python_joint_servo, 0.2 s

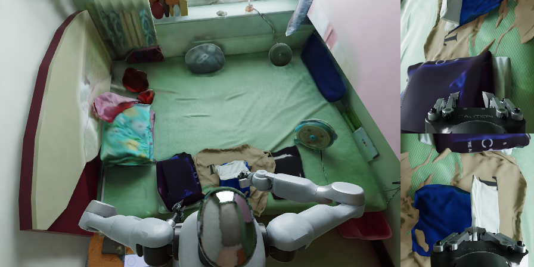R joints 0 25 -73 116 3 -33 -21, 375 -175 169, 36 24 -90, 90 16 41, 8. L joints 20 -30 99 -111 -18 20 -56, 234 179 97, 69 -29 -67, -73 -25 -64, 43. Camera -23 49 1462, 49 1 -87, -2 -100 -2
right.servo_j([0.007, 0.439, -1.277, 2.020, 0.051, -0.576, -0.366])
right.gripper.move(0.008)
left.servo_j([0.350, -0.526, 1.732, -1.936, -0.311, 0.351, -0.974])
left.gripper.move(0.043)

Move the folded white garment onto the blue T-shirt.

right.servo_j([-0.118, 0.405, -1.290, 2.038, -0.024, -0.562, -0.196])
right.gripper.move(0.000)
left.gripper.move(0.044)
